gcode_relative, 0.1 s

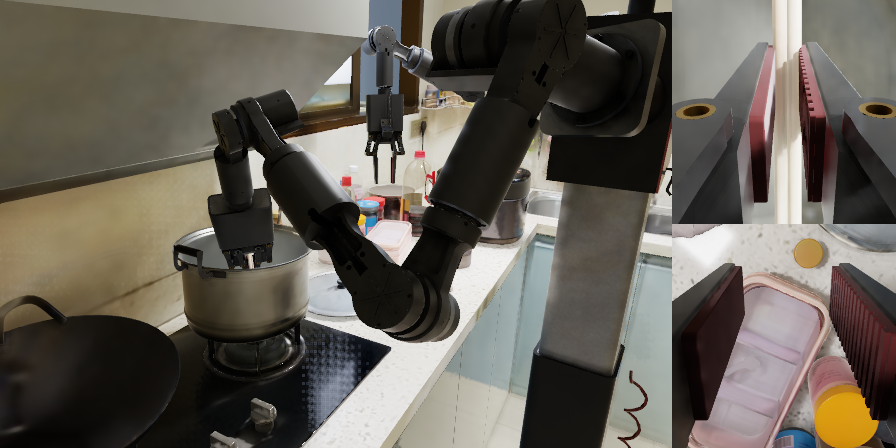R 466 -59 238, -9 10 -99, 76 64 -1, 36. L 445 459 147, 36 -42 -83, -67 -74 9, 9. Camera -176 1043 529, 56 -77 -31, -81 -59 0

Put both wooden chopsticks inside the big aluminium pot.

T1 G91 G1 X0.0 Y0.0 Z0.0 A0.0 B0.0 C0.0 S38.0
T2 G91 G1 X2.4 Y2.2 Z-10.7 A2.4 B0.4 C0.1 S0.0
